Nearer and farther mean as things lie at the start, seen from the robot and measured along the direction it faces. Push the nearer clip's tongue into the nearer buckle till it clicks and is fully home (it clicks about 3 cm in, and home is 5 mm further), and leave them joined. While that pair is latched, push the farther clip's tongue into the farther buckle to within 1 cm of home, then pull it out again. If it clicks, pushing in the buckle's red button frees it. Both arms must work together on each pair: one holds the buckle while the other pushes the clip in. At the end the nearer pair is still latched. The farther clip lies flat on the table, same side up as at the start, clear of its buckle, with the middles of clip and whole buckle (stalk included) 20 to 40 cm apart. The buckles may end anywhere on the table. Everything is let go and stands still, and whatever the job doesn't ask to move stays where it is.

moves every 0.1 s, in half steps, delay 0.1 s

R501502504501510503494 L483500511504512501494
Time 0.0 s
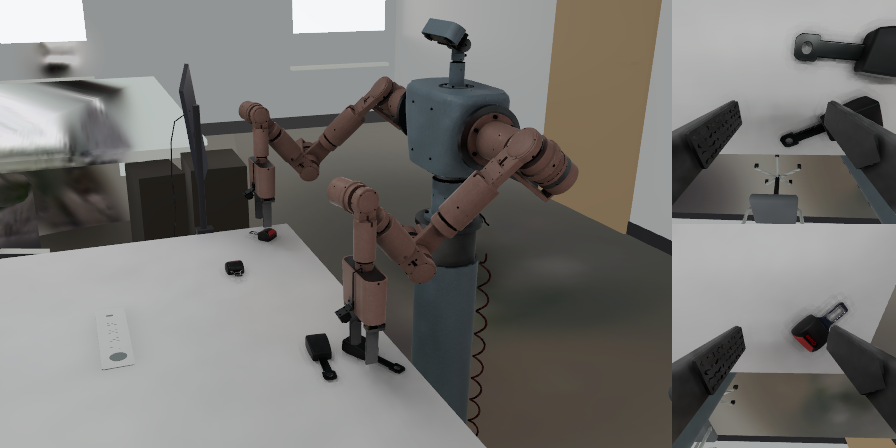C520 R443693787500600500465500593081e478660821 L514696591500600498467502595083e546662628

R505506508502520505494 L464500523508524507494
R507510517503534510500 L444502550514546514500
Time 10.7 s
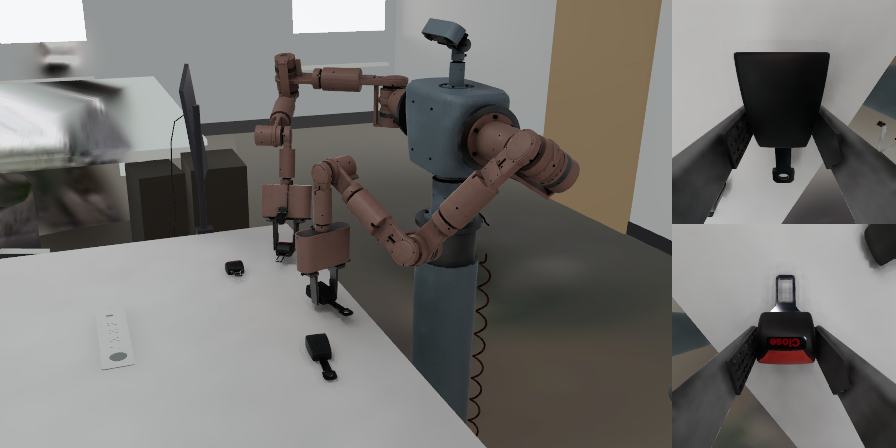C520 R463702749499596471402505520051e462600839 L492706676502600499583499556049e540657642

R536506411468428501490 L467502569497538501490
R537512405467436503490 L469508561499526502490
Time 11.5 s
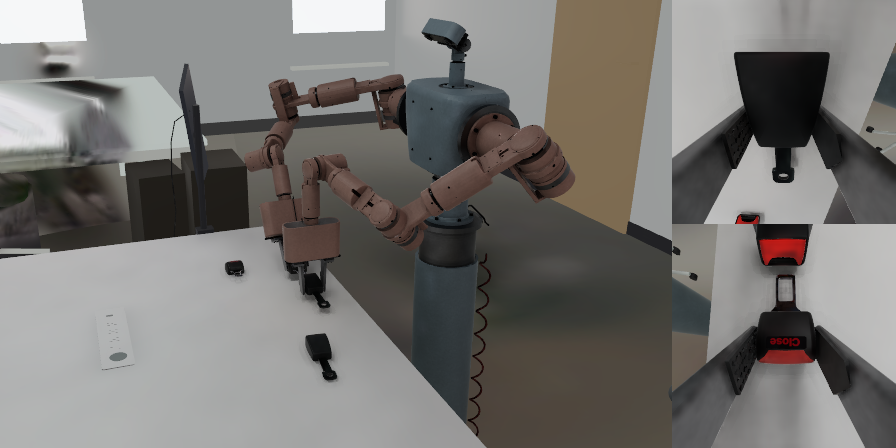C520 R472705724518586452406500466051e462618832 L485709692501600499594499533049e528638641

hold
R504502495
R509502488502500501490
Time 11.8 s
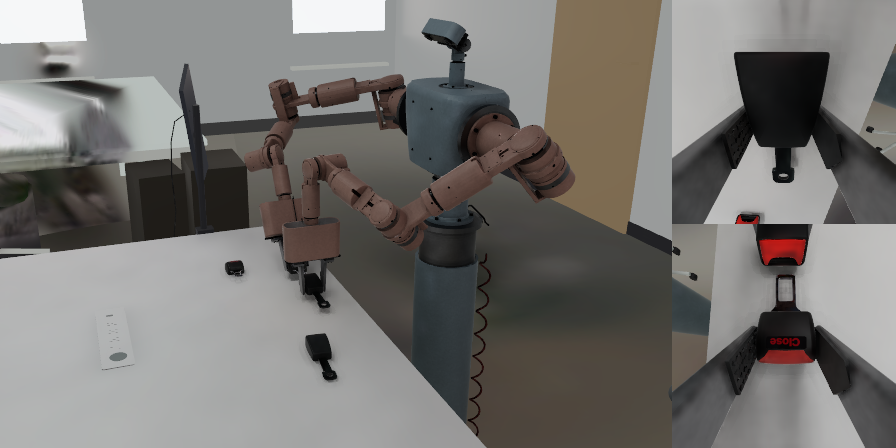C520 R472705724518586452406501466051e462618832 L485709692501600499594499533049e528638641

R509502486504500501490
R510502484
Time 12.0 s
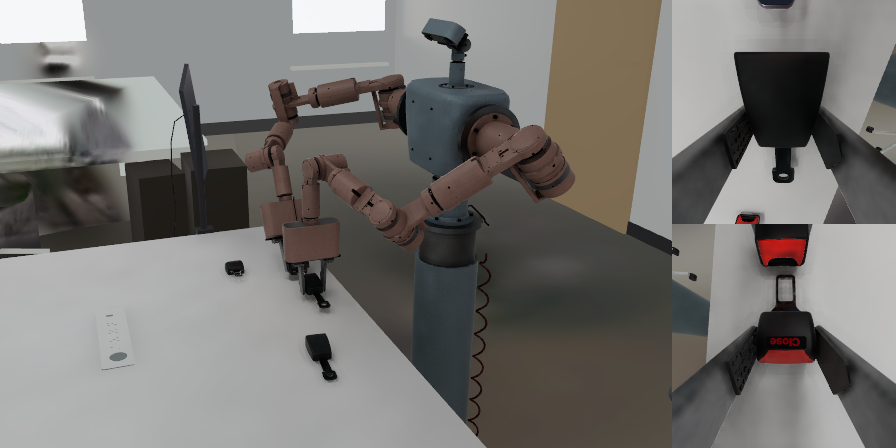C520 R473705723517586453406501467051e461618830 L485709692501600499594499533049e528638641

R508500484
R508500484
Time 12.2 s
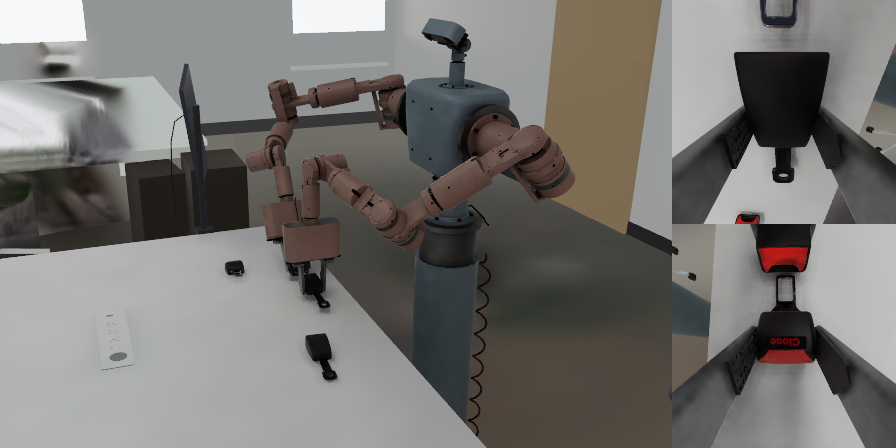C520 R474705721517587453406501467051e461618828 L485709692501600499594499533049e528638641

R506500483
R506500483
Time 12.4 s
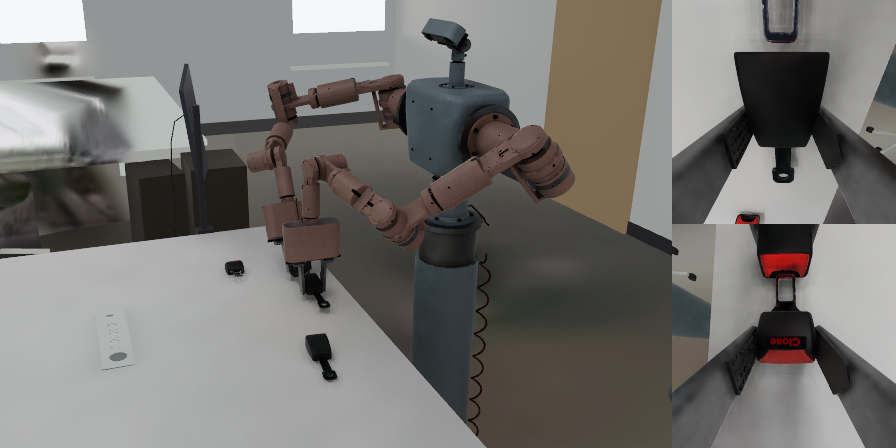C520 R474705720517587453406501467051e461618827 L485709692501600499594499533049e528638641

R506498483
R508500484
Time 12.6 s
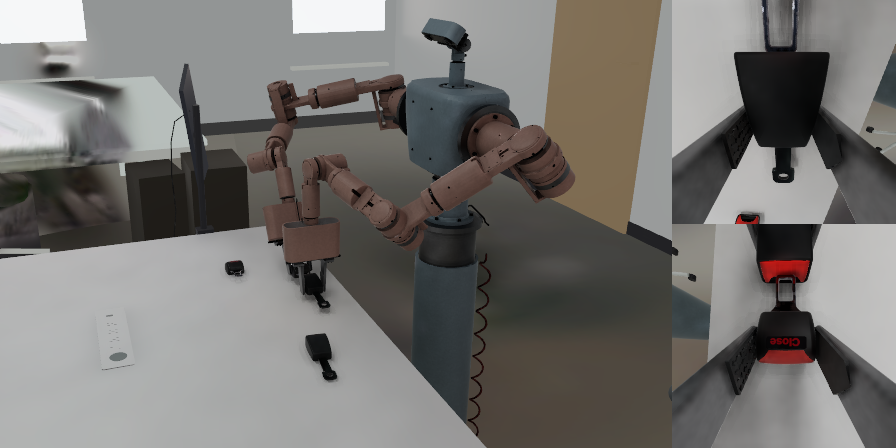C520 R475705718517587453406501467051e461618825 L485709692501600499594499533049e528638641

R506500483
R506500483
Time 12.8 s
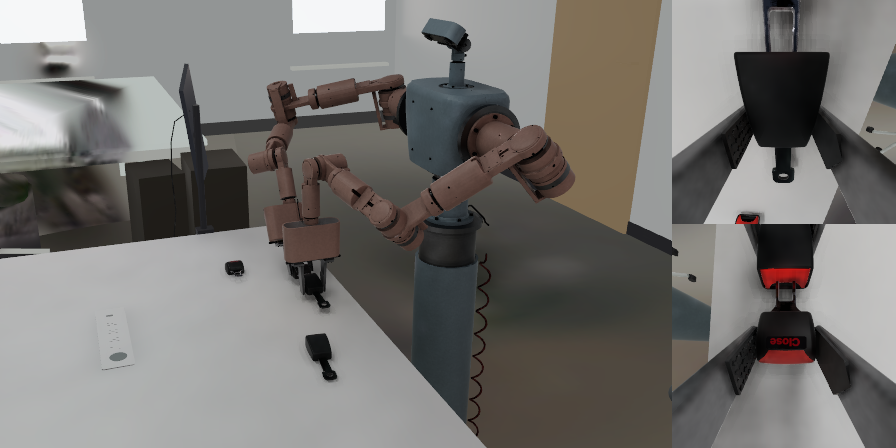C520 R476705716517587453406501467051e461618823 L485709692501600499594499533049e528638641

R506500483
R506500483
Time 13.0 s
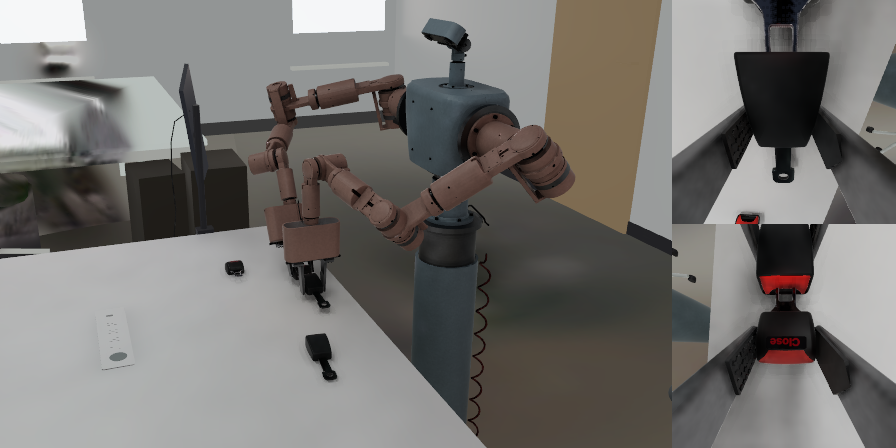C520 R476705715517587454406501467051e460618822 L485709692501600499594499533049e528638641

R507500481
R509500482
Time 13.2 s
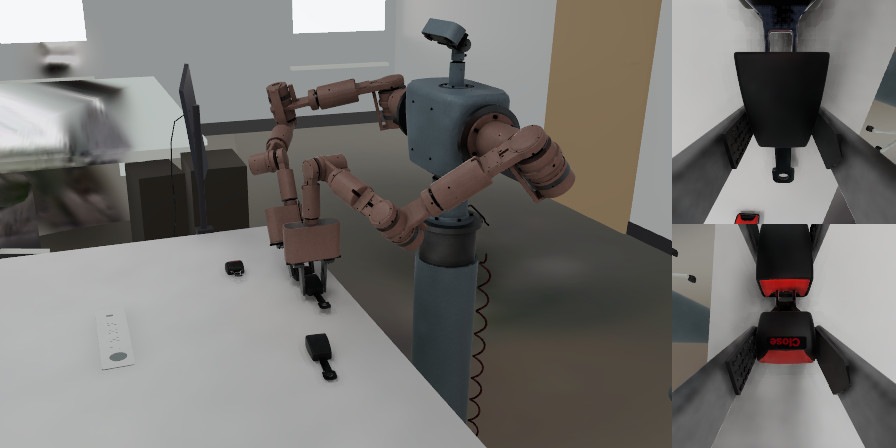C520 R477706713517587454406501467051e460618820 L485709692501600498594499533049e528638641

R508500484
R506498483
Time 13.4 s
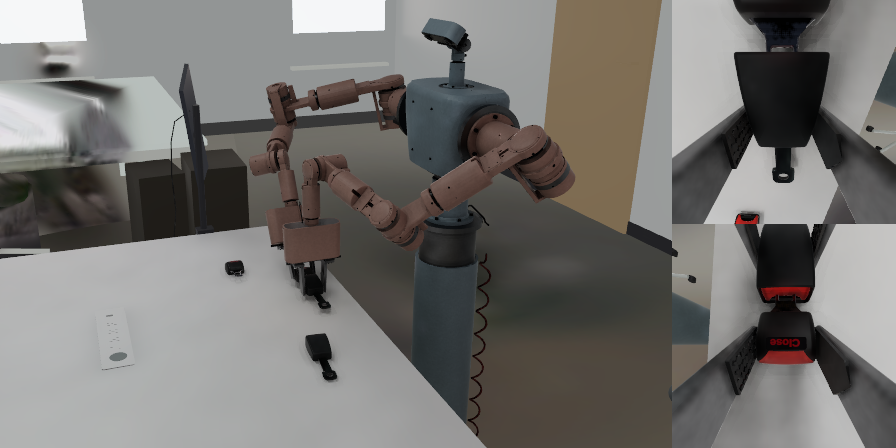C520 R477706712517587454406501467051e460619818 L485709692501600498594499533049e528638641

R504498489e502512490
R501500496e501512496
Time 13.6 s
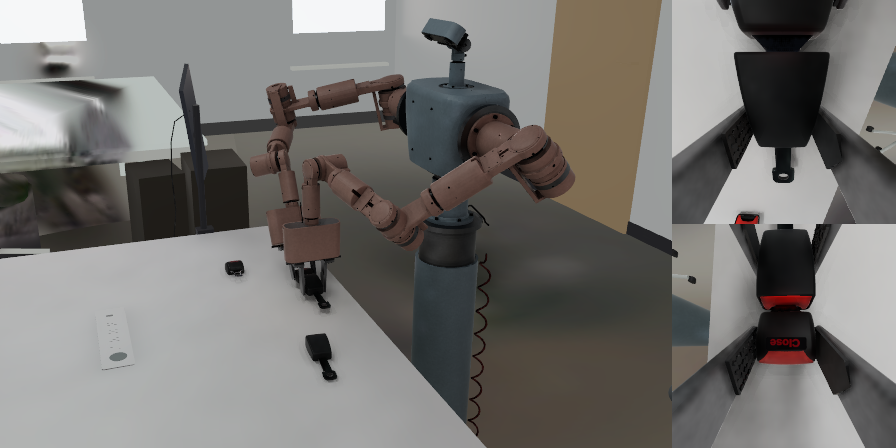C520 R478706711517587454406501466051e460619817 L485709692501600498594499533049e528638641

hold
hold
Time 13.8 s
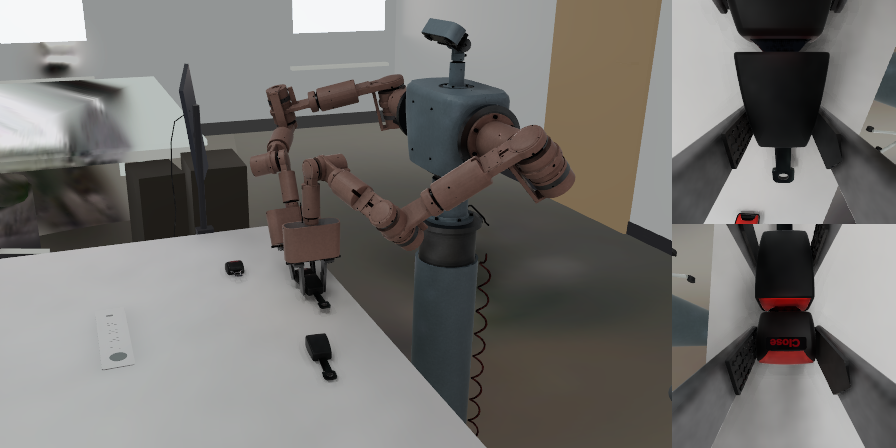C520 R478706710517587454406501466051e461620817 L485709692501600498594500533049e528638641

hold
R503508499 L498508499
R501516498 L500516500
